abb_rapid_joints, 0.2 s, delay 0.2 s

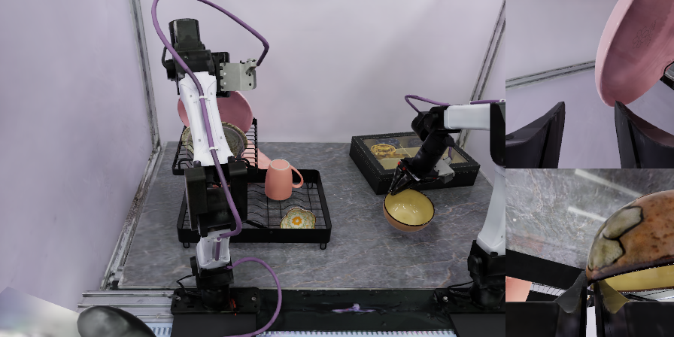R joints 8 98 72 -59 -16 78, 303 -177 104, 4 29 -96, -93 -33 -14, 6. L joints 14 64 94 -56 26 96, 309 339 430, 88 -23 -40, -42 -2 -91, 43. Camera -625 226 790, 83 -1 -55, 0 -100 0
T_ROB_R: MoveAbsJ [7.8,98.2,72.5,-59.2,-16.0,78.4], vmax, fine, tool0;
T_ROB_R: g_MoveTo 5.5;
T_ROB_L: MoveAbsJ [14.1,64.1,93.7,-56.0,25.8,95.5], vmax, fine, tool0;
T_ROB_L: g_MoveTo 43.0;

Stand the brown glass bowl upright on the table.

T_ROB_R: MoveAbsJ [4.4,103.3,75.1,-64.5,-19.2,76.2], vmax, fine, tool0;
T_ROB_R: g_MoveTo 0.0;
T_ROB_L: g_MoveTo 42.3;
